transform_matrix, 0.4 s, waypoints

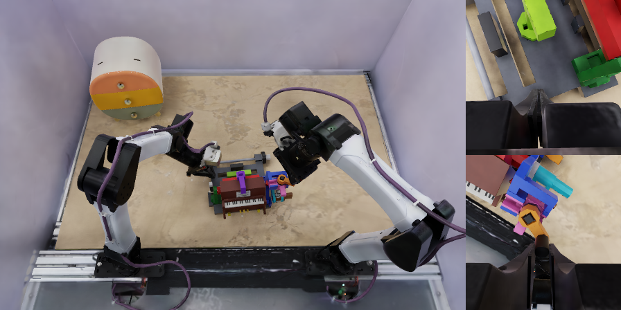R 190 -159 209, 18 19 -96, 63 -78 -4, 16. L 279 71 40, -20 -79 -58, -97 22 3, 0. Camera -162 13 966, 49 -1 -87, -1 -100 0
right matrix: 0.758 0.626 0.181 0.190 0.597 -0.779 0.194 -0.159 0.262 -0.039 -0.964 0.209; gripper: 0.016
left matrix: -0.109 -0.974 -0.199 0.279 -0.574 0.225 -0.787 0.071 0.811 0.029 -0.584 0.040; gripper: 0.000

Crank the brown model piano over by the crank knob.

right matrix: 0.774 0.612 0.162 0.179 0.582 -0.789 0.198 -0.143 0.249 -0.059 -0.967 0.210; gripper: 0.000
left matrix: -0.075 -0.976 -0.204 0.272 -0.654 0.202 -0.729 0.087 0.753 0.078 -0.654 0.016
